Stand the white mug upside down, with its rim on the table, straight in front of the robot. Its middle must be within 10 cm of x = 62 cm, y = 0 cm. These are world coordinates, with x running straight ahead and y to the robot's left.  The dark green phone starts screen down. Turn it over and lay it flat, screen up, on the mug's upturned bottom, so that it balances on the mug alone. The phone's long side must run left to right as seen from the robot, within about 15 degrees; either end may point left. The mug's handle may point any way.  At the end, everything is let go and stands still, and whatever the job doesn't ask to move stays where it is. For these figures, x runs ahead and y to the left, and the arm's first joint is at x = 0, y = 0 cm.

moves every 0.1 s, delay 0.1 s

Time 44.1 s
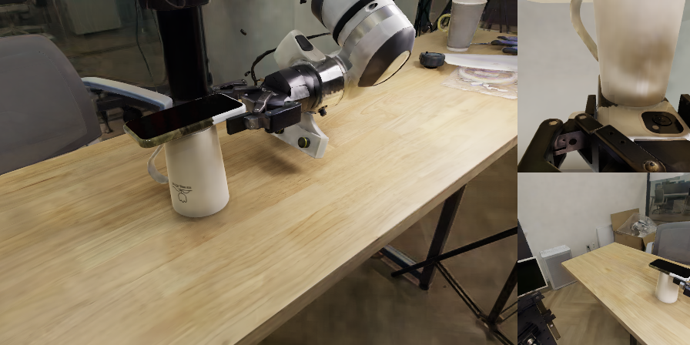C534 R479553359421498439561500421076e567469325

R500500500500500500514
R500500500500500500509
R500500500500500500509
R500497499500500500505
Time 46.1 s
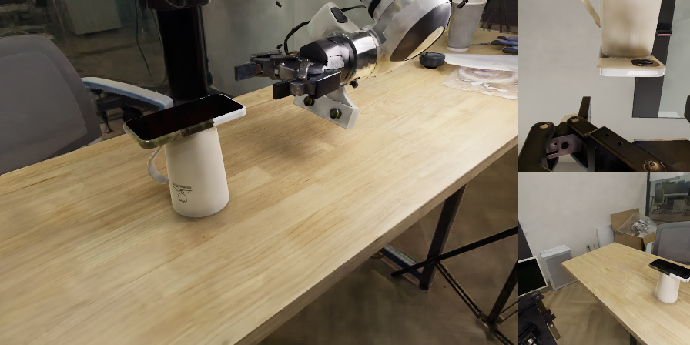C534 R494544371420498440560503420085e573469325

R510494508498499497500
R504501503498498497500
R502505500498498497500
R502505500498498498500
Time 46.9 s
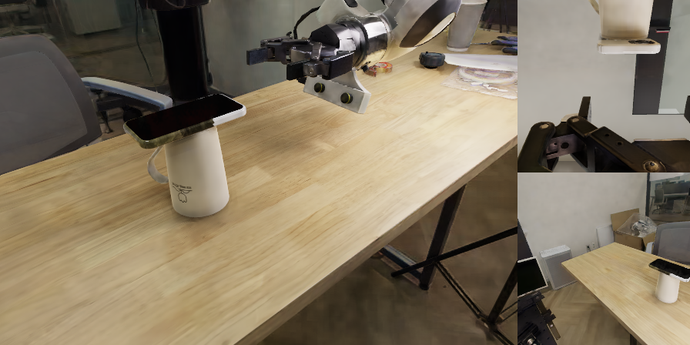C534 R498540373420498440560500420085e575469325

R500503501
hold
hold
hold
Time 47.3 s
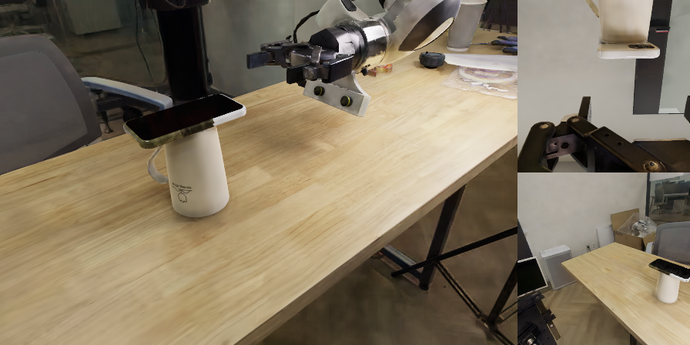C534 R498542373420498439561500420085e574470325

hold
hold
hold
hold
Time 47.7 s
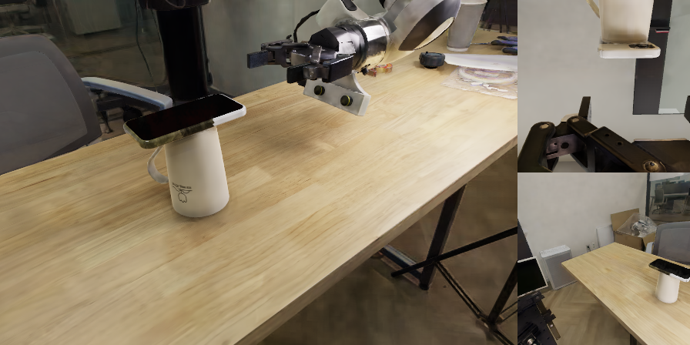C534 R498542374420498439561500420085e574471325

hold
hold
hold
hold
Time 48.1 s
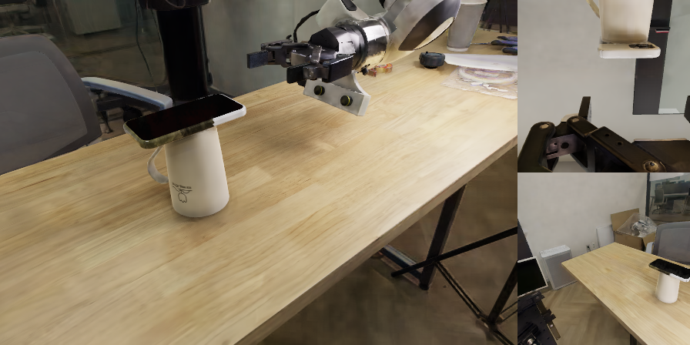C534 R498542374420498439561500420085e574471325

hold
hold
hold
hold
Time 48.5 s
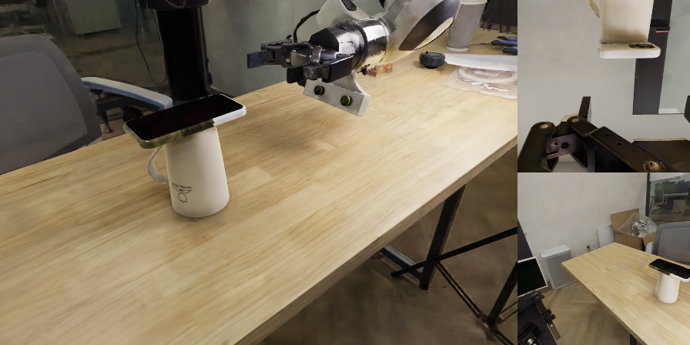C534 R498542374420498439561500420085e574471325

hold
hold
hold
hold
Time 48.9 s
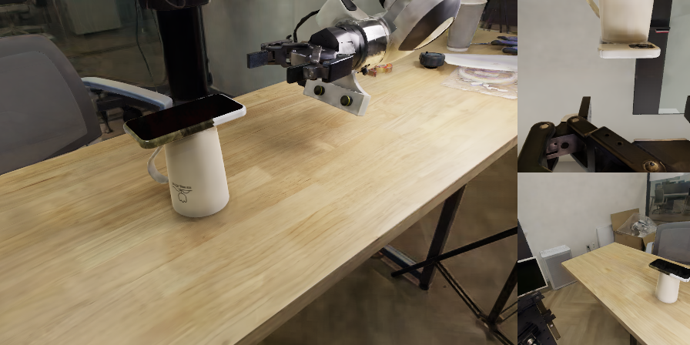C534 R498542374420498439561500420085e574471325

done
